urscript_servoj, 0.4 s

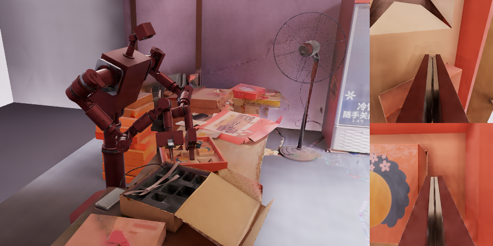R joints 151 -103 -115 -89 -22 123 76, 369 -202 68, 23 -33 -91, -87 -49 -4, 0. L joints 4 103 7 -61 -49 36 -119, 462 -141 59, 31 -62 -72, 36 -62 69, 0. Camera 977 -1679 846, -32 88 -34, 94 34 0
servoj([2.6362, -1.7986, -2.0064, -1.5560, -0.3807, 2.1548, 1.3221]) # right
rq_move(255) # right
servoj([0.0686, 1.8047, 0.1184, -1.0602, -0.8501, 0.6240, -2.0701]) # left
rq_move(255) # left

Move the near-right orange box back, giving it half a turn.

servoj([2.6303, -1.7959, -2.0057, -1.5516, -0.3760, 2.1447, 1.3237]) # right
servoj([0.0595, 1.8022, 0.1377, -1.0599, -0.8567, 0.6095, -2.0802]) # left
